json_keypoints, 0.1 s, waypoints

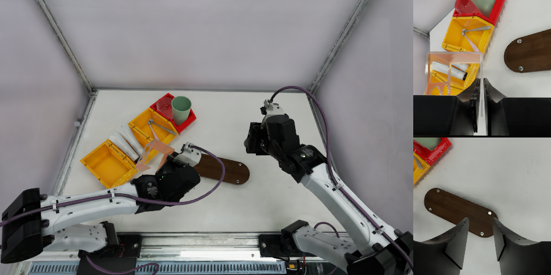R 296 -174 217, 77 23 -60, 14 -97 -19, 40. L 245 109 173, 93 2 -38, -21 -81 -55, 4. Camera -115 3 862, 55 -3 -83, -1 -100 3
{"right": {"points": [204.2, -201.7, 288.2, 292.1, -144.6, 222.6, 300.8, -202.9, 211.0]}, "left": {"points": [133.5, 106.4, 217.7, 242.1, 99.1, 166.0, 247.0, 118.5, 179.1]}}

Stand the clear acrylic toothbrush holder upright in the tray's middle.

{"right": {"points": [226.1, -169.3, 308.2, 297.4, -105.4, 229.9, 316.2, -162.2, 223.7]}, "left": {"points": [121.3, 69.2, 212.1, 231.3, 51.6, 166.2, 237.0, 66.1, 178.9]}}
